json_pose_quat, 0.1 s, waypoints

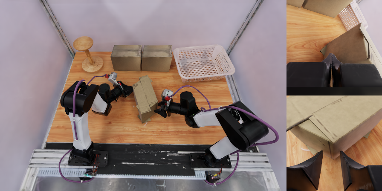R 267 -46 74, 35 89 -31, 93 -37 0, 40. L 402 99 70, 72 -69 -11, -44 -56 70, 0. Camera -117 14 859, 51 2 -86, 2 -100 -2
{"right": {"position": [0.267, -0.046, 0.074], "rotation": [0.331, -0.668, -0.456, -0.486], "gripper": 0.040}, "left": {"position": [0.402, 0.099, 0.070], "rotation": [0.467, 0.744, 0.005, 0.479], "gripper": 0.000}}

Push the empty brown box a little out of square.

{"right": {"rotation": [0.330, -0.668, -0.455, -0.487]}, "left": {"rotation": [0.465, 0.744, 0.010, 0.479]}}
